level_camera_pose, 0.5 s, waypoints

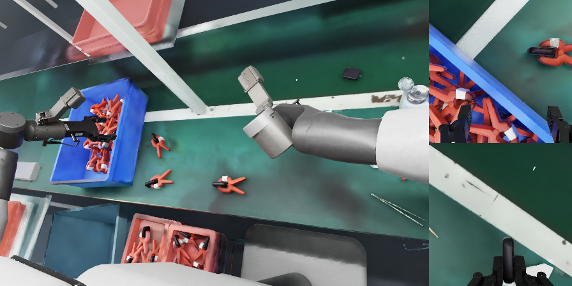R -88 620 344, 3 80 60, 88 -30 36, 11. L -652 543 383, 28 89 36, 55 15 -82, 72. Camera 710, -40 83 39, 90 44 0
R478655336503580560588470536011 L337636346528589536555515418072

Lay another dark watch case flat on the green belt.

R494657357515569571553434553000 L358649320536590523537508407072
